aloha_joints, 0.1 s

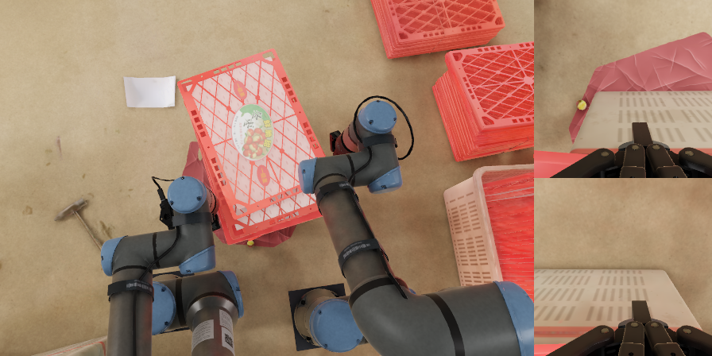R joints -89 -93 -125 -53 95 75, 435 -215 245, -5 9 -99, -88 -48 0, 0. L joints -89 -57 -150 -62 85 -105, 255 117 246, 5 -8 -100, 88 48 0, 0. Camera 96 12 1366, 23 -3 -97, 9 -99 5
[-1.554, -0.988, -2.618, -1.088, 1.481, -1.833, 0.01, -1.559, -1.623, -2.184, -0.934, 1.667, 1.304, 0.00]

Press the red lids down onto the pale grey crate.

[-1.613, -0.942, -2.643, -1.104, 1.483, -1.891, 0.00, -1.560, -1.577, -2.241, -0.921, 1.665, 1.304, 0.00]
